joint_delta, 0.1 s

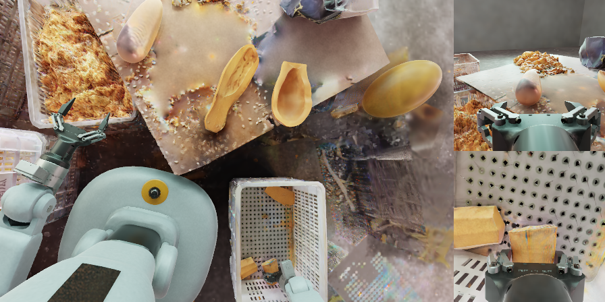R joints -71 20 -54 58 59 -4 -16, -79 -601 39, -21 3 -98, 44 -89 -12, 69. L joints 104 -78 -33 -128 -11 13 4, 423 212 446, 96 -13 -25, -13 -99 1, 102. Camera 344 -112 1162, 7 -12 -99, 26 -96 14

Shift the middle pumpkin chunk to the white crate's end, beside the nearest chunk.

R502510501486498503497459
